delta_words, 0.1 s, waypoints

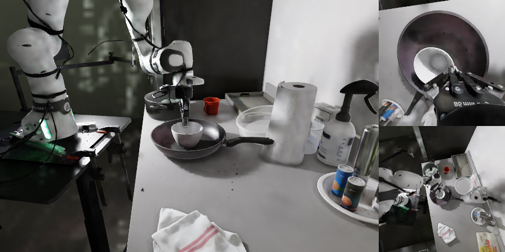R -23 432 986, 3 98 -21, -13 21 97, 6. Camera 503, -1 41 91, 100 1 0

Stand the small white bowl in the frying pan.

R right 4 near 1 tipaway 0 close 6
